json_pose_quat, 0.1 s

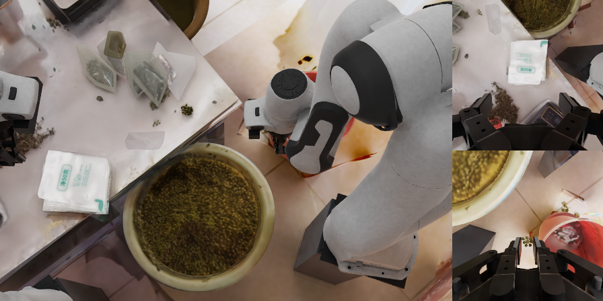R 285 -270 437, 1 -3 -100, 97 -26 1, 17. L 313 256 763, -1 -2 -100, -95 30 1, 85. Camera -106 -25 1648, 31 -9 -95, -27 -96 0
{"right": {"position": [0.285, -0.270, 0.437], "rotation": [0.014, 0.792, 0.610, -0.007], "gripper": 0.017}, "left": {"position": [0.313, 0.256, 0.763], "rotation": [0.010, 0.590, -0.807, 0.002], "gripper": 0.085}}

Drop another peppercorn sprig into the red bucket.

{"right": {"position": [0.329, -0.335, 0.398], "rotation": [0.001, 0.790, 0.613, -0.001]}}
